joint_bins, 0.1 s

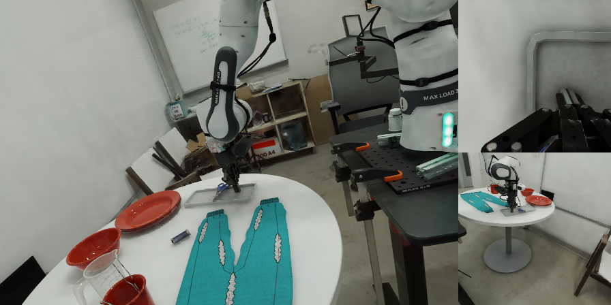R joints -17 45 -2 -113 2 158 -6, 553 -185 17, -2 1 -100, 23 97 0, 1. Camera 346 679 439, 21 -93 -30, -95 -11 -30

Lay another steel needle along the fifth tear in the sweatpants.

128 128 128 128 128 128 128 1
